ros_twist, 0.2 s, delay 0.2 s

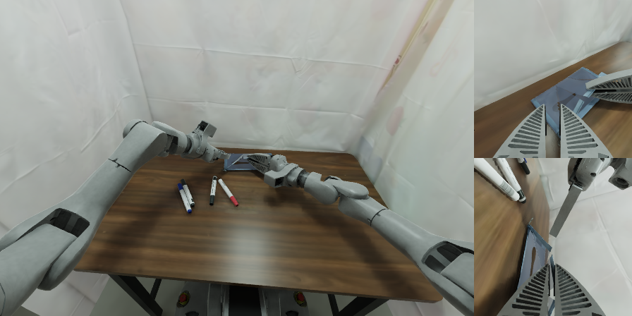R 528 -39 59, 71 69 -17, 25 -1 97, 8. L 539 70 69, 60 -48 -63, -64 -77 -2, 25. Base. Camera -112 24 567, 78 -1 -62, -1 -100 0

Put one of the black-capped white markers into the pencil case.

right_twist: {linear: {x: 0.000, y: 0.000, z: 0.000}, angular: {x: 0.00, y: 0.00, z: 0.00}}
right_gripper: {position: 0.002}
left_twist: {linear: {x: -0.148, y: 0.017, z: -0.001}, angular: {x: -0.09, y: -0.13, z: 0.41}}
left_gripper: {position: 0.027}
cmd_vel: {linear: {x: 0.000, y: 0.000}, angular: {z: 0.00}}
